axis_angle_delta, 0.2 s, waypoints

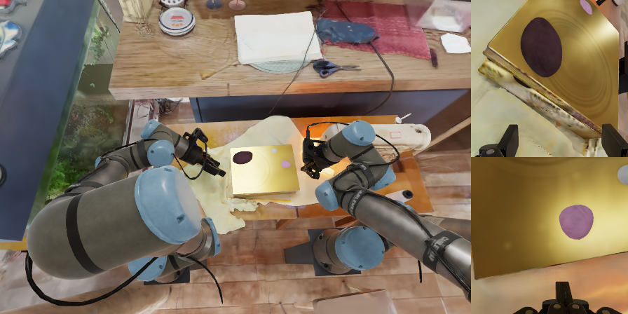R 301 -230 66, 5 28 -96, 99 -16 0, 0. L 315 97 67, -24 -73 -64, -73 -30 61, 79. Camera -23 42 940, 41 0 -91, -5 -100 -2

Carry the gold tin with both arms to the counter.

right position: 0.0 0.0 -0.9; rotation: 0.61 -0.02 -0.79 0.1
left position: -0.3 -0.1 -1.5; rotation: 0.46 -0.71 -0.54 25.1; gripper: 8.0
